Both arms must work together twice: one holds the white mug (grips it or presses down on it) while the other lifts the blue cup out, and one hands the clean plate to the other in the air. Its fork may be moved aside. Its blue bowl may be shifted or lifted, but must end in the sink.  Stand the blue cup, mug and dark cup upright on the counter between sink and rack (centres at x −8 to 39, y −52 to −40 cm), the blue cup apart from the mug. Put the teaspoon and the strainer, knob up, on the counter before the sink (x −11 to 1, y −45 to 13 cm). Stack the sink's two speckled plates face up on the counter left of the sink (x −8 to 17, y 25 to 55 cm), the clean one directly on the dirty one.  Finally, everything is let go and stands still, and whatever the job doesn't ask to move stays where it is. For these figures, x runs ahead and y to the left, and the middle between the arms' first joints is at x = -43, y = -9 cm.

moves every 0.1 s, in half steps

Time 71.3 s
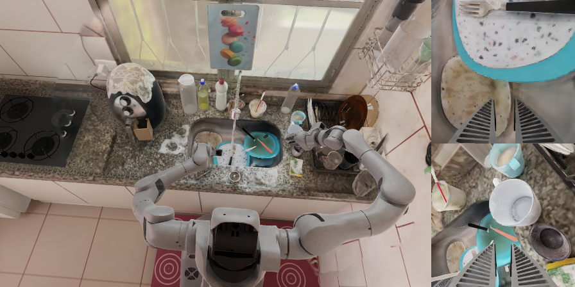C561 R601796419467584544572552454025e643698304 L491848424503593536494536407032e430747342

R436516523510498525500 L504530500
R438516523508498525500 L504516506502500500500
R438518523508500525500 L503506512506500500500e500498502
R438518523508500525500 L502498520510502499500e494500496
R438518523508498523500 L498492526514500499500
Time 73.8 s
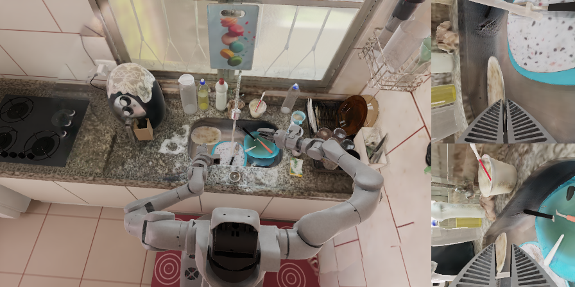C561 R565800434433549556538587470025e637716316 L491823429507562578496578438003e420757322

R503514490 L499484492
R502504496 L498488496504500500497
L498490498e501510482
L496488498504500502497e502512480
L504492494
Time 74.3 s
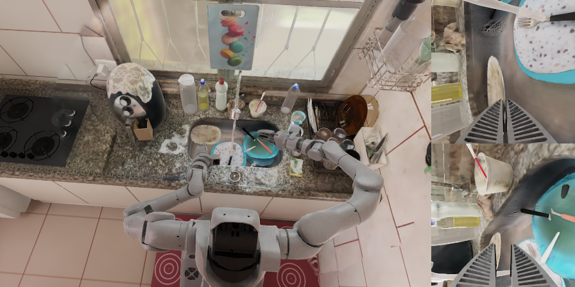C561 R566801433433549555539587469025e637716315 L490820428507560580496580440003e419758319

L502492494504500500497
L500486498
L498490498
L496494502e501508488
Re502508494 L498496502e501508488
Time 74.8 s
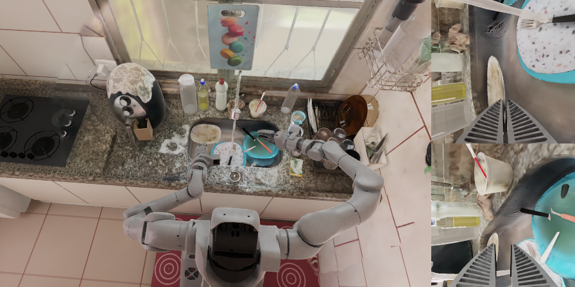C561 R565801433433549555539587470025e637717315 L490818428507559581497581442003e419759317

Re500508494 L502504498
R502508496
hold
R498496502
R500496502
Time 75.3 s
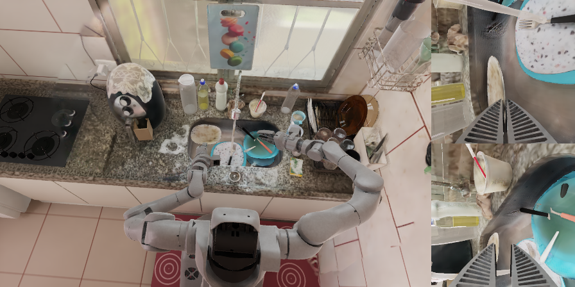C561 R565801433433550555539587469025e637717315 L490819428507559581496581441003e419760317

R500498502
hold
hold
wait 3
L495490490504500500497
L492482481508502499497
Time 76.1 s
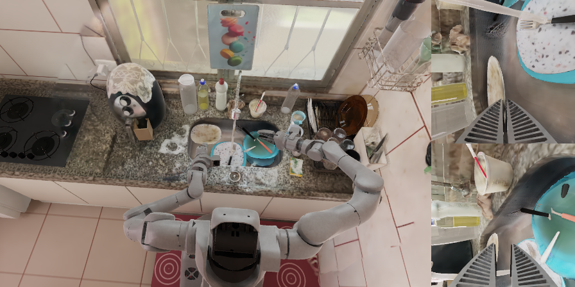C561 R565801433433550555539587469025e637718314 L490817427508557582496582443003e418760314

L481466459514504499497
L471454442518506499497
L467460436516506499497e447482418
L465472437512504499497e452476420
L463486437508506499497
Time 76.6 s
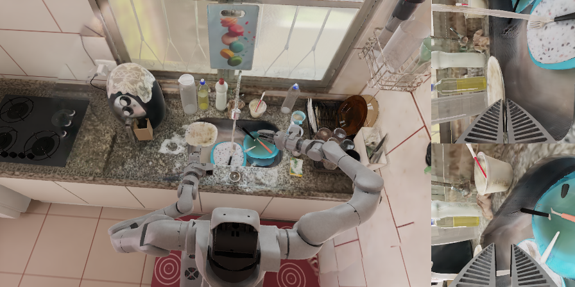C561 R565801433433550555539587469025e637718314 L482805416512543590496590457003e407755300

L455490441504506500497
L448498446500506500497
L446506450498506500497
L446510450498506502497
L446514448496506502497
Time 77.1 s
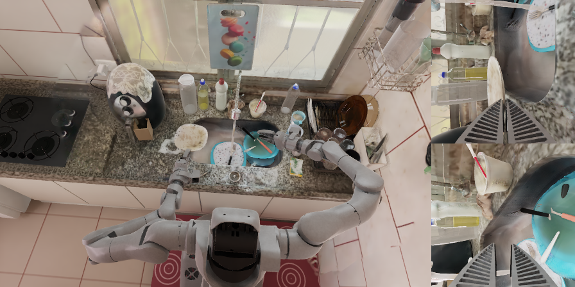C561 R565801433433550555539587469025e637718314 L467800408515538591495592462003e394736288

L446518446494508502497
L447522444494508500497e475422438
L449534436492508501497e486444419
L441542432490504501497
L441534438492504501497
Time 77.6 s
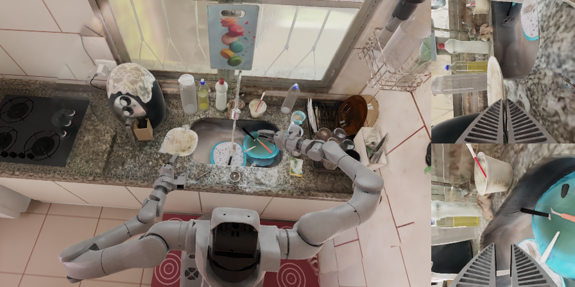C561 R565801433433550555539587469025e637718314 L453798399519538590492593463003e389718273

L440524445494502498497
L436520449494502498497
L436514453496502500497
L436512455496504500497
L436508457
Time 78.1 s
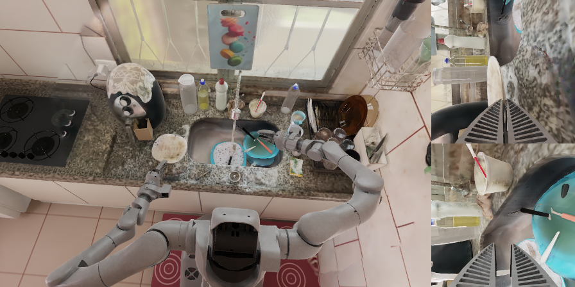C561 R565801433433550555539587469025e637718314 L438799390523539589490592462003e389708258

L435514461498502498497
L433520465
L434530475
L436534483
L443536488
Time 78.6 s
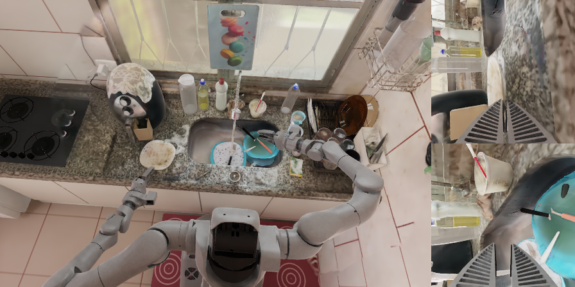C561 R565801433433550555539587469025e637718314 L421805383523539589490592462003e390705254

L451536494
L474532500
L490526503
L500512504
L500502506
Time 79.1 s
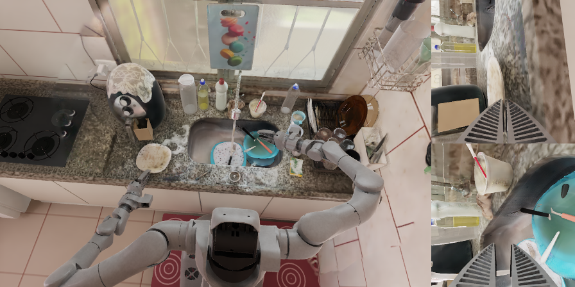C561 R565801433433550555539587469025e637718314 L416811382523540589490592462003e389707257

L502500504500500500514
L502500502500500500509
L502502502500500500507
hold
hold
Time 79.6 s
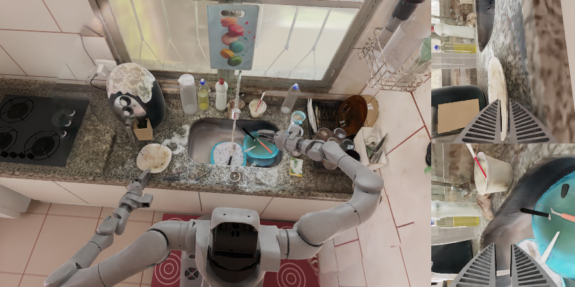C561 R565801433433550555539587469025e637718314 L417811383524540589490592462012e389707257

hold
L497498488
L494498478
L491492459
L490488447
L493494458
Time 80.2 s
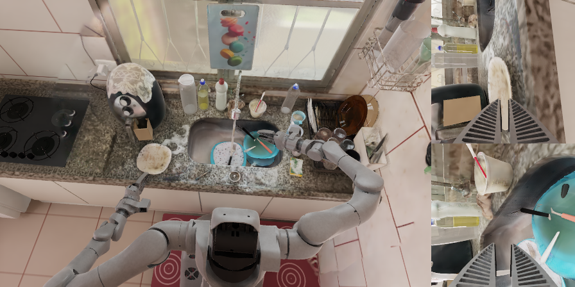C561 R565801433433550555539587469025e637718314 L414809376523539589490592462012e390704252

L496470478
L499438490
L501450484
L501472484e512478471
L501488490e509492481
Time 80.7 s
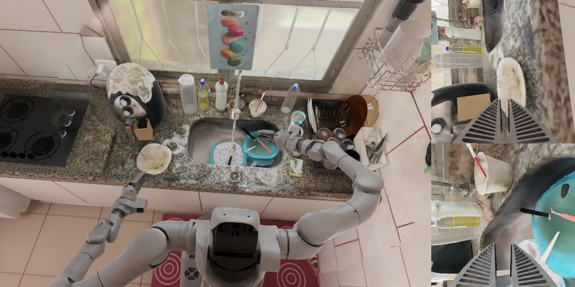C561 R565801433433550555539587469025e637718314 L414799373523539589490592462012e393697246

L500496496
hold
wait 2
L510500505498500496500
L517502509497498492500
L540502521495494484500
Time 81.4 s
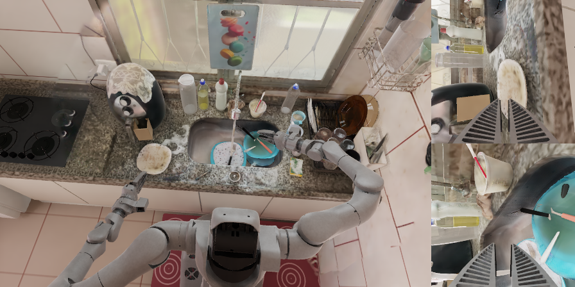C561 R565801433433550555539587469025e637718314 L416799374524540588495591460012e393697246

L554506530492492479500
L561502537492490477500
L563502537492490475500
L563502537492490475500
L563504537492490477500
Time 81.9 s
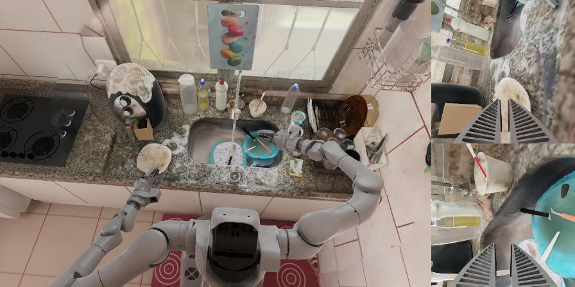C561 R565801433433550555539587469025e637718314 L431801382524543587518586453012e391704250

L563502539492492477500
L563500539492492477500
L563502539492490477500
L565502539492490475500
L563498541492490475495
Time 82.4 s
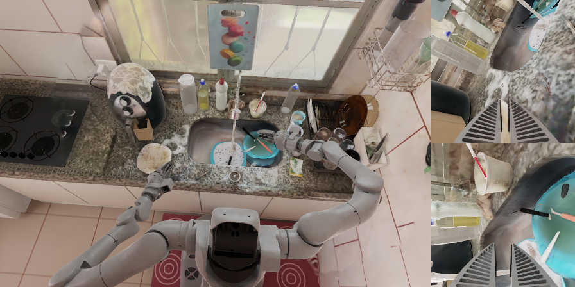C561 R565801433433550555539587469025e637718314 L446804390526545586541575448010e390713258

L561498541492492477495
L563498541492492479500
L563498541492490477500e505554538
L562492543494490476500e507556538
L558490548496490476500
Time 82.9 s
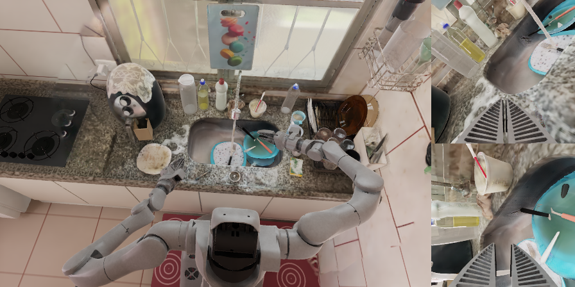C561 R565801433433550555539587469025e637718314 L462806398528547584560559447003e391725268

L558490548494490476500
L558490548494490476500
L556492548492488479496
L554496546490488479500
L556500548487490483500
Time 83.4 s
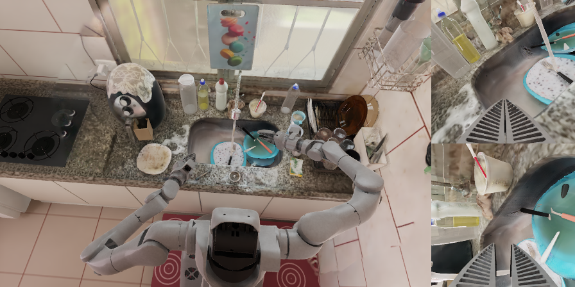C561 R565801433433550555539587469025e637718314 L477809406530551581575540447000e395740280

L554508544483490485500
L548514544477492490500
L545524541473494494500
L543528539470496498500
L543530537468496498500
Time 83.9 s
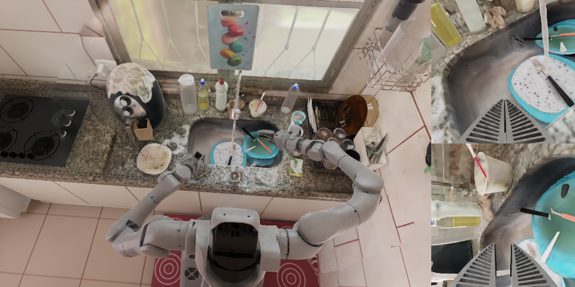C561 R565801433433550555539587469025e637718314 L489819413529568567580521444000e407755298

L541526537470496498500
L539522531474496498500
L532516526480496500500
L527514518482498499500e520478575
L517512517486498499500
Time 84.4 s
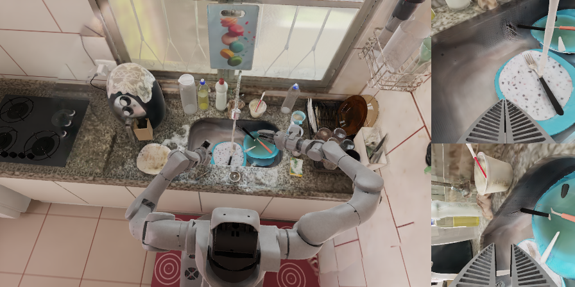C561 R565801433433550555539587469025e637718314 L498826417528581552581508443000e418758319

L504508522490498501500
L509510511490500501500e505476542
L507508510492500501500
L501504512496498502500
L504502504
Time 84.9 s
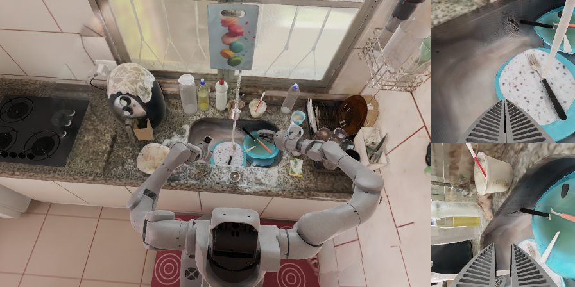C561 R565801433433550555539587469025e637718314 L499828420527584547582505443000e420753327

L508504499496500500500e494476523
L508508501494500498500e492470527
L495502516496498500500
L499502510
L504502500
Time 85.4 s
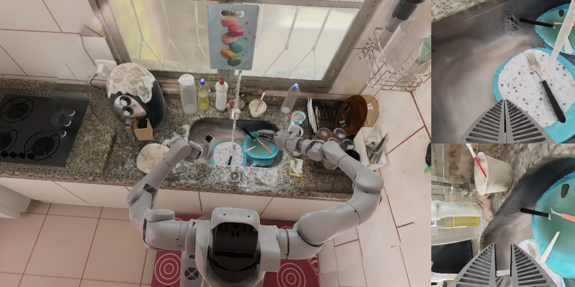C561 R565801433433550555539587469025e637718314 L500829421527586544582503443000e419749331

L504504496e497486510
L504504496e495486510
L494498504
hold
hold
hold
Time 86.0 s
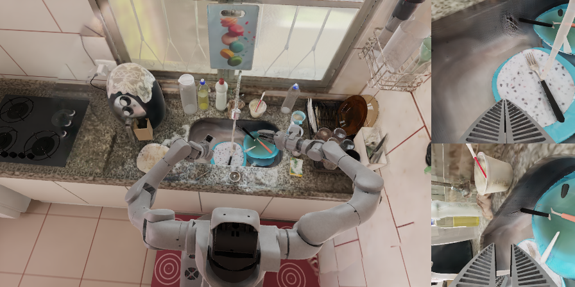C561 R565801433433550555539587469025e637718314 L501829420528586543582502443000e419748332

L502510500
L502518506
L503532516
L508542519e504476526
L510542523e506474530
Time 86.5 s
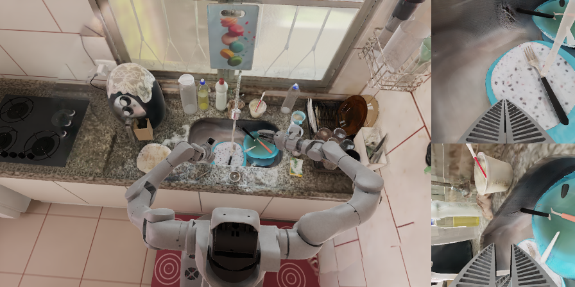C561 R565801433433550555539587469025e637718314 L503838421528586542582502442000e420747335

L503532534
L502524530
L507518517
L497508516502498502500
L487502519502498506500
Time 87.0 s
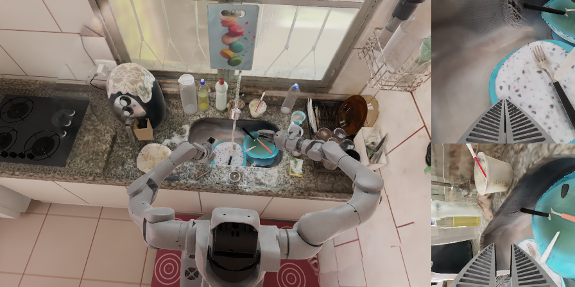C561 R565801433433550555539587469025e637718314 L503843426526586543582503443000e422745338

L472498530507496511500e507488515
L461498539511494517500
L456496548511492517500
L458498547511494517500
L462500549510498519500
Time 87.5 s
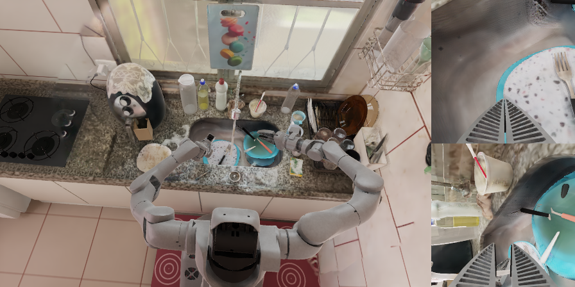C561 R565801433433550555539587469025e637718314 L493843436512585552583520448000e426743342

L464500551508500519500
L468496555506500520500
L472496556505502518500
L479496560503506518500e540462545
L477494564504506520500e546456547
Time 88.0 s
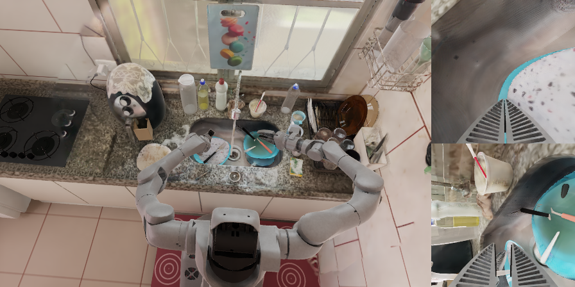C561 R565801433433550555539587469025e637718314 L485845448499584554577535447000e435738350

L478484572506506520500
L481486570505506518500
L488490553503506512500
L493488541503504510500
L503480514
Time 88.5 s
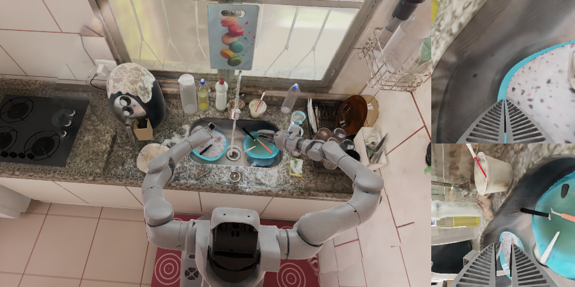C561 R565801433433550555539587469025e637718314 L481844460491582556569546445000e444731357

L512474495
L522458470500502496500
L524448452498502494500
L518466444493508487514
L513490441490512477509
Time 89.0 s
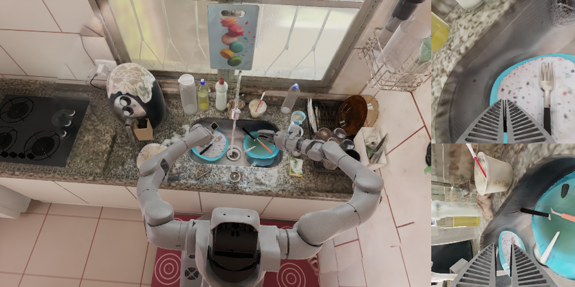C561 R565801433433550555539587469025e637718314 L488834451500584554571539441005e435731354

L501498442490514471512
L502500444490516469506e409466461
L498502448490514471511e421466462
L495494462492510475509
L496496468492508481505
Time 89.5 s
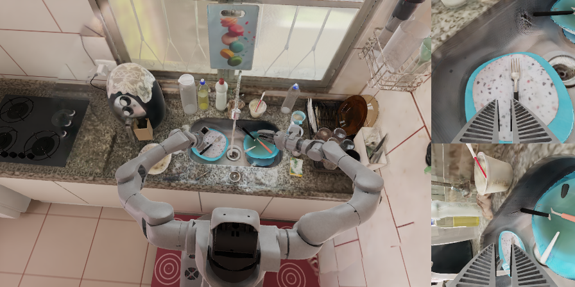C561 R565801433433550555539587469025e637718314 L491833438528585545569514429020e416725346

L498502472495508484508
L498502476495506486507
L498504478495506488500
L499502482497504490500
L497504486498502494500
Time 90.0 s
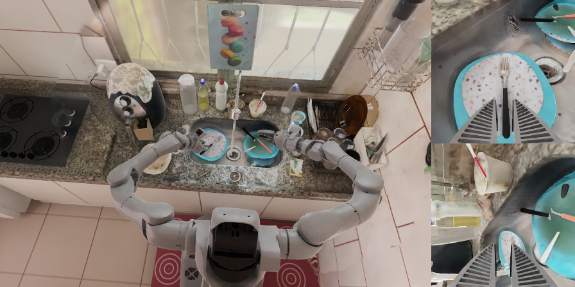C561 R565801433433550555539587469025e637718314 L491833433539583540567504426027e411723341

L499502486498504494500
L503500488498504494500
L499504488498502494500
L499504488498502494500
L495504492
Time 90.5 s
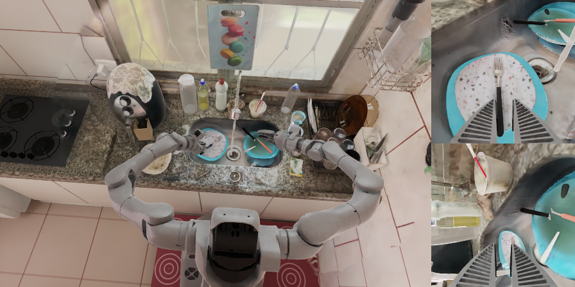C561 R565801433433550555539587469025e637718314 L492833431545581537565499424027e409723340

L496504496
L498504498
L498504498
L498504498
L498504498
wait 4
L502508504
L505514510
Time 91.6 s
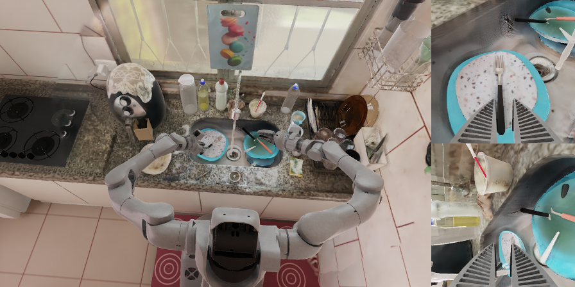C561 R565801433433550555539587469025e637718314 L491834431544582537565499424027e410724340

L516528519500496498500
L520538529500492498500
L522544526
L526540524
L523530516
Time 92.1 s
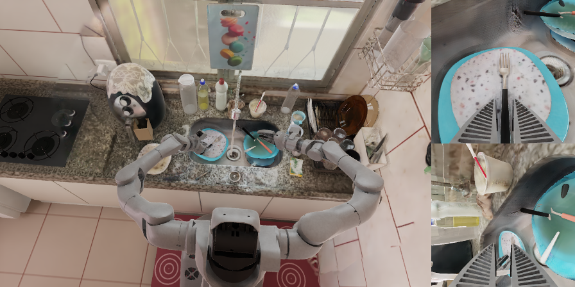C561 R565801433433550555539587469025e637718314 L494844437543582538568498427027e417729344

L521518512
L513506509
L508500505
L504496504502498500494
L504496502502498500494
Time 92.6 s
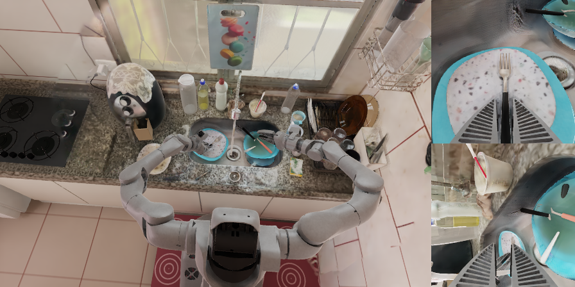C561 R565801433433550555539587469025e637718314 L496846438543581539568499427022e419730345

L506496500500500500488
L504496500500500500489
L504496502500500500491
L502498500500500500493
L502498500500500500494
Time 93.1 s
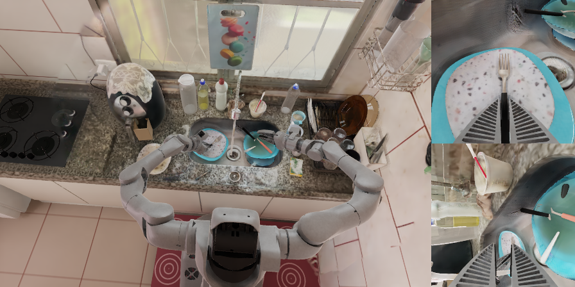C561 R565801433433550555539587469025e637718314 L496846438543582539568499427011e419730345

L502498500500500500495
L500498502500500500504
L498486502
L496474500
L486442503
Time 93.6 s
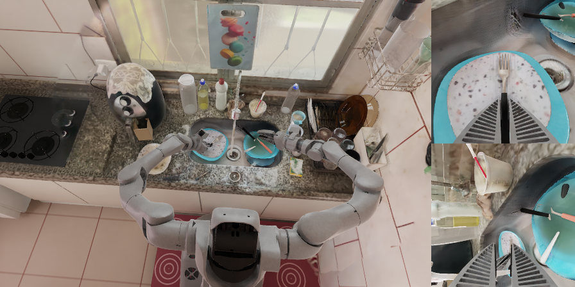C561 R565801433433550555539587469025e637718314 L496842438543582538568498427011e418728345

L476416504
L469398510e462462481
L463392513e464462481
L462406507
L465412511
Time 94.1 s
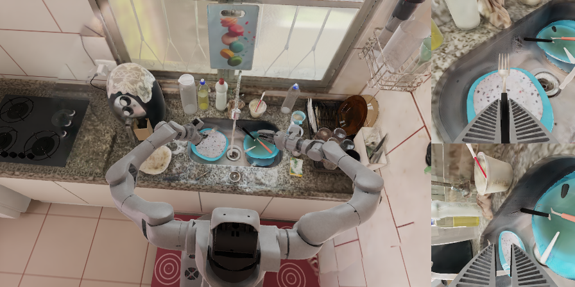C561 R565801433433550555539587469025e637718314 L489817440543582539568498427011e410719342

L475434512
L483456509
L490480503
L496492502
hold
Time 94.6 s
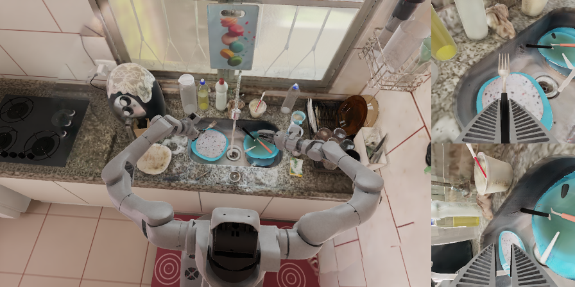C561 R565801433433550555539587469025e637718314 L487809441543581539568499427011e408715341

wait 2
L488500499500496500500
L478498500500490500500
L454502498498480500500
L437504495496474502500
L425506494494470504500
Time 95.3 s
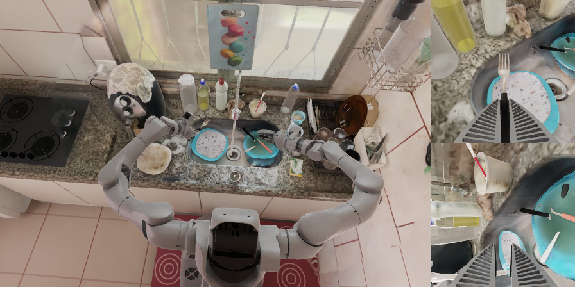C561 R565801433433550555539587469025e637718314 L477807442536582545579498438011e405715337

L423506494494468502500
L423506492496468502500
L421508492496468504500
L427514492496472504500
L433516493496476502500
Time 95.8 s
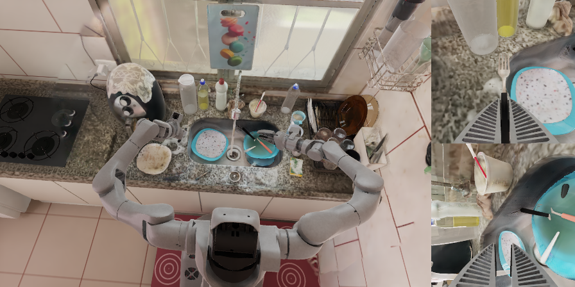C561 R565801433433550555539587469025e637718314 L460807442522583550592499462011e401716332

L448528498498484502500
L456538501498492502500
L468538500
L474534500
L484522499
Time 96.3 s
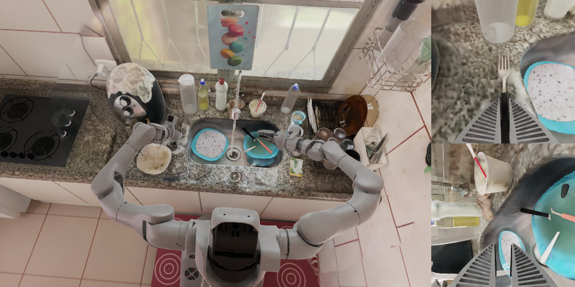C561 R565801433433550555539587469025e637718314 L452813442519584551594499466011e400717330

L488512499
L492504501500498500514
L494504500500498500513
L494504500500500500509
L496504500
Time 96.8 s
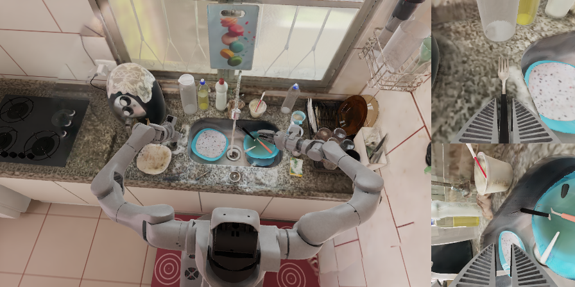C561 R565801433433550555539587469025e637718314 L452814442519584551594498466023e400717330

L494504500
L498504500
L500492500
L504480500
L512456499
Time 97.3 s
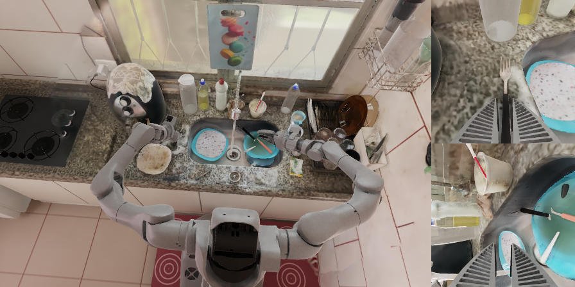C561 R565801433433550555539587469025e637718314 L451812442519584550594499467023e400716330

L516440501
L514448501
L512462501
L508478499
L506488502
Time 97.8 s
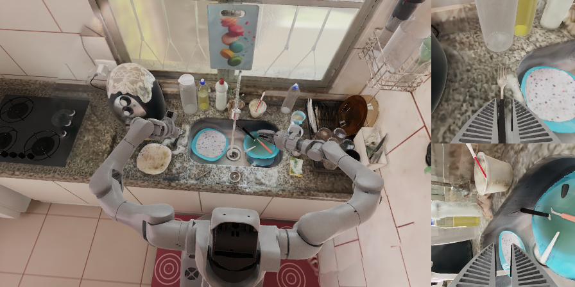C561 R565801433433550555539587469025e637718314 L453804442519584551594499467023e400714330

L504494500
L504496500
L504496500
L504496500
L504496500
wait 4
L512504505502498500500
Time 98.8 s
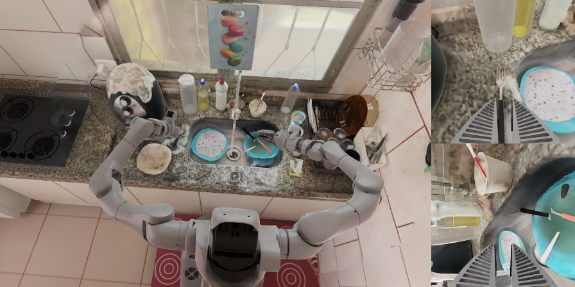C561 R565801433433550555539587469025e637718314 L454803442519584551594499467023e400714331

L523506510
L546514519504496498494
L558520526504496498494
L568526525504496498489
L566524529504494498492
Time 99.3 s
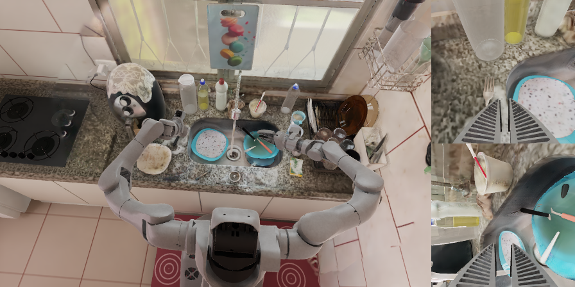C561 R565801433433550555539587469025e637718314 L465807447517582555596500470010e405720336

L566528529504496498493
L564532529502496496500
R491502491498500498500 L557536532502496498496
R484504479496500494500 L553540532
R471506464495498490500 L547546530502498500500
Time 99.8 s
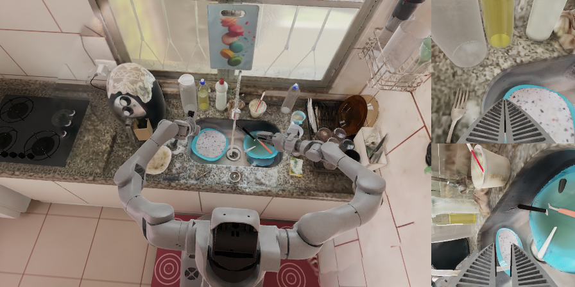C561 R563803429434553553542585467025e638717313 L478816454517581556596499473000e416727344

R464506453495496488500e512498471 L545548531
R460508447493496487500e512500471 L540554529
R461516443491496485500 L539554531502500500504
R458514445493496487500 L536554529
R456510451495496486500 L536554529
